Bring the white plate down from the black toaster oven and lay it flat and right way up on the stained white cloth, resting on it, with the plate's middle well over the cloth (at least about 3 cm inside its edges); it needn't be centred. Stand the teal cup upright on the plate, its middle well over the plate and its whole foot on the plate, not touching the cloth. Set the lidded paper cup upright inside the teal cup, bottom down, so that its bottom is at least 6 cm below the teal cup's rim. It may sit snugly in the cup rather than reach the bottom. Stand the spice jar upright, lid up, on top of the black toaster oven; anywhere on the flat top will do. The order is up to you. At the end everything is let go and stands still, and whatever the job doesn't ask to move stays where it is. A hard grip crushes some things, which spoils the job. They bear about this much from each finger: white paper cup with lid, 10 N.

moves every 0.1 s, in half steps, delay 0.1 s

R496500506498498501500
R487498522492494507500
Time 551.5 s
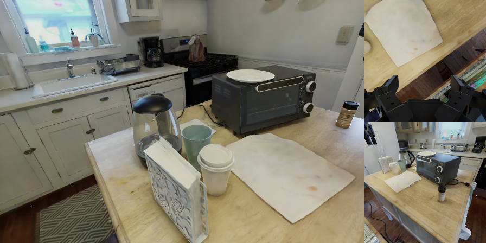C528 R588521328501600501600499496085

R475498547483488517500
R460498583472482529500
R448498621464478543500
R444498663461474557500
R448502704461474569500
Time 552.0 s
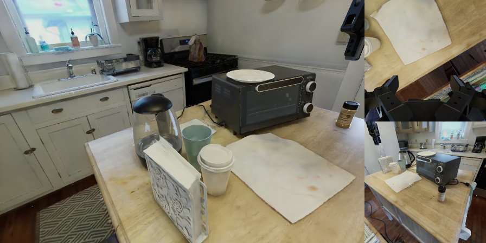C528 R583520339489599489599512504085

R460508742466476582500
R475508696475484566500
R492516720482490574500
R514524739490496578500
R537534769497500586500
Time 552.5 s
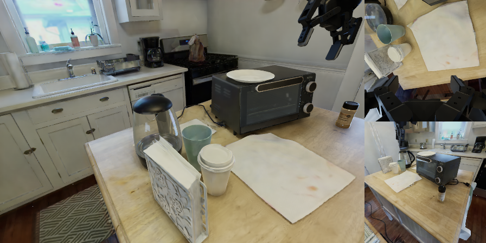C528 R578521371456585472587548509085

R538530718499502568500
R557540724505508568500
R574546718510514564500
R585552714514518563500
R588552691516518556500
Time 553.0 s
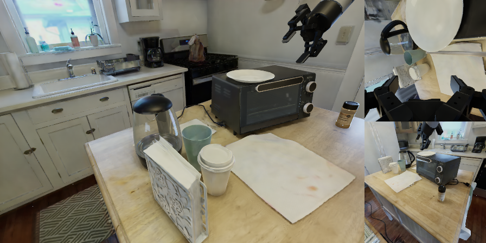C528 R585526406427563475564577508085

R575544649513516542500
R554532597509512526500
R533520556505508515500
R519512529503504508500
R509508514
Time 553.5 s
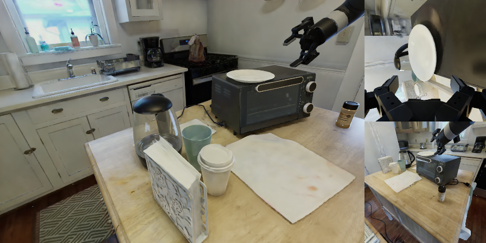C528 R594531423415551484550586510085

R505506507
R503504503
hold
hold
hold
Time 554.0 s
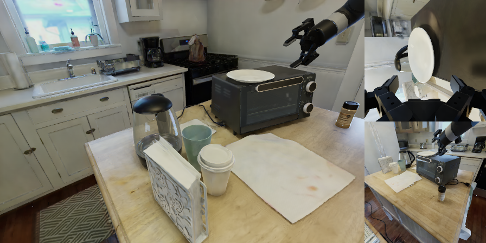C528 R595532424415550484549586510085

hold
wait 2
R492508501500500500460
R485516501500500500460
R479524501500500500460
R475530501
